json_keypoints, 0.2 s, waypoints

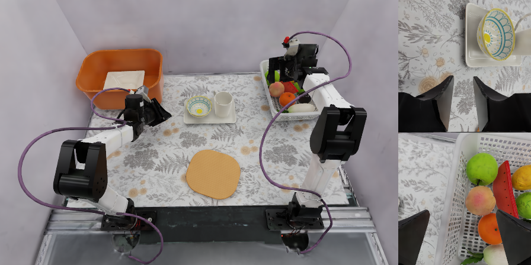R 565 -311 184, 81 15 -56, 20 -98 1, 91. L 410 183 108, 75 -39 -54, 0 -81 59, 28. Camera -128 24 852, 52 2 -86, 0 -100 -2
{"right": {"points": [467.5, -329.5, 250.7, 554.4, -256.4, 183.0, 576.1, -365.5, 184.4]}, "left": {"points": [320.0, 229.5, 172.7, 410.2, 163.7, 122.5, 410.0, 202.8, 94.2]}}

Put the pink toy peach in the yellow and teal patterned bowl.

{"right": {"points": [485.1, -365.4, 252.2, 558.4, -287.2, 174.5, 588.3, -394.9, 174.7]}, "left": {"points": [320.3, 229.4, 172.8, 410.5, 163.4, 122.9, 410.3, 203.0, 94.1]}}
